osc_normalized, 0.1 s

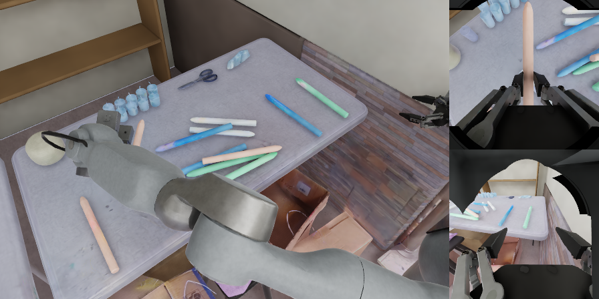R 416 -336 145, 93 25 -27, 26 -97 -2, 98. L 716 451 104, 45 -26 -85, -58 -81 -6, 21. Camera 125 513 834, 52 -33 -79, -54 -84 -1

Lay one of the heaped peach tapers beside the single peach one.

[0.000, 0.000, 0.000, 0.000, 0.000, 0.000, -1.00, -0.118, 0.253, -0.031, -0.012, 0.033, 0.206, 1.00]
